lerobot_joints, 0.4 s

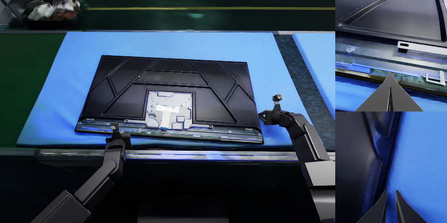R joints -26 33 14 -57 -45 17 48, 539 -371 45, 55 26 -79, 16 -97 -20, 13. L joints 6 -42 -38 97 48 39 -19, 432 319 56, 80 8 -59, 11 -99 1, 0. Camera 141 98 806, 48 1 -88, 1 -100 0
{"right_j1.pos": -25.9, "right_j2.pos": 32.6, "right_j3.pos": 14.5, "right_j4.pos": -57.4, "right_j5.pos": -45.4, "right_j6.pos": 17.3, "right_j7.pos": 48.4, "right_grip.pos": 13, "left_j1.pos": 6.4, "left_j2.pos": -41.8, "left_j3.pos": -38.3, "left_j4.pos": 97.4, "left_j5.pos": 48.2, "left_j6.pos": 38.8, "left_j7.pos": -19.2, "left_grip.pos": 0}

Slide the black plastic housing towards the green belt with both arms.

{"right_j1.pos": -26.4, "right_j2.pos": 33.0, "right_j3.pos": 14.1, "right_j4.pos": -56.5, "right_j5.pos": -45.8, "right_j6.pos": 17.9, "right_j7.pos": 48.3, "right_grip.pos": 15, "left_j1.pos": 6.5, "left_j2.pos": -42.0, "left_j3.pos": -38.0, "left_j4.pos": 98.9, "left_j5.pos": 47.8, "left_j6.pos": 39.6, "left_j7.pos": -19.3, "left_grip.pos": 0}
